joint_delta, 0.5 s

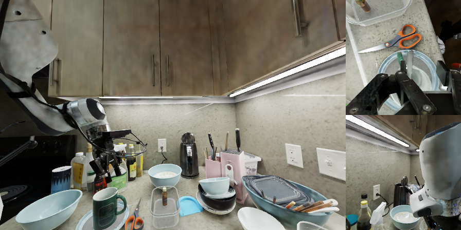R joints 6 -21 39 -148 -10 124 -62, 320 212 188, 13 -36 -92, -94 -34 0, 50. Camera 55 -248 403, 85 52 8, 53 -85 -3

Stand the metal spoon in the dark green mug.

R571364457430560439455538
